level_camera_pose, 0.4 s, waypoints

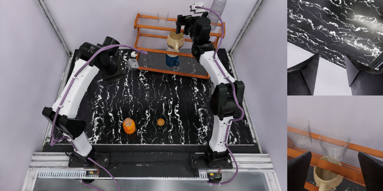R 204 602 793, -17 -3 98, 98 0 17, 89. L -165 662 488, 15 92 36, 28 31 -91, 50. Camera 967, -2 86 50, 100 2 0
R551650448483497598598500517089 L459666372515592536528531409050

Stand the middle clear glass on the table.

R549656458483502598598500517090 L459666372516592536528531409050
